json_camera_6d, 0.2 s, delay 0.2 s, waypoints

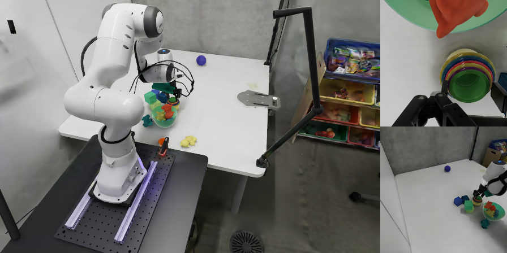R -109 -176 1444, 8 62 78, -89 -31 34, 62. Camera 940, -1 -73 -69
{"arm": {"position": [-0.109, -0.176, 1.444], "rotation": [-0.455, 0.717, -0.528, -0.887, -0.313, 0.340], "gripper": 0.062}}

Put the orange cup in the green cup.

{"arm": {"position": [-0.113, -0.194, 1.396], "rotation": [-0.457, 0.716, -0.527, -0.885, -0.311, 0.345], "gripper": 0.068}}
